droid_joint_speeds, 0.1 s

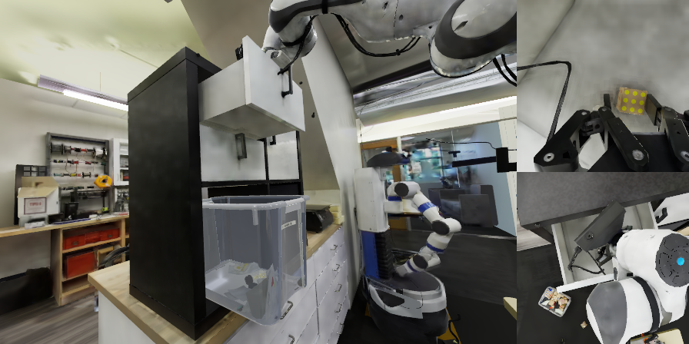R joints 5 28 -14 -43 19 89 144, 730 22 609, 32 19 -93, 53 -85 1, 48. Camera 382 513 379, 56 -82 7, -82 -57 -6

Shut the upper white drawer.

[0.02, -0.01, -0.03, -0.02, 0.01, 0.00, 0.00, 0.47]
